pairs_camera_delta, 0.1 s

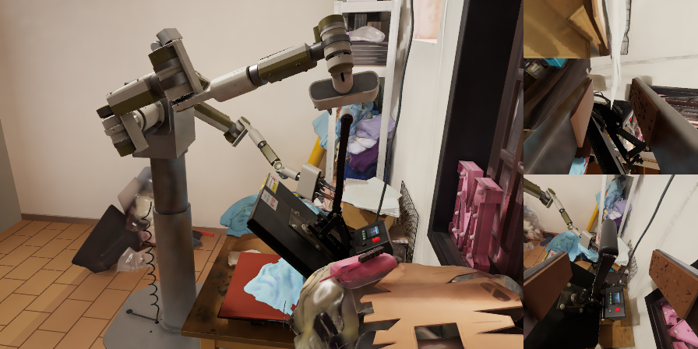R 220 -178 1057, 24 10 97, 96 -15 -22, 75. L 301 84 1697, 75 40 -53, 15 -88 -45, 35. Camera 905, 0 -94 -34

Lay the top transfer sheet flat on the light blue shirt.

R: position x=+0 y=+0 z=+0 rotation rx=-0.1 ry=+0.0 rz=+0.0 grip=-1 | L: position x=+5 y=+2 z=-4 rotation rx=+0.0 ry=+0.1 rz=-0.1 grip=-1
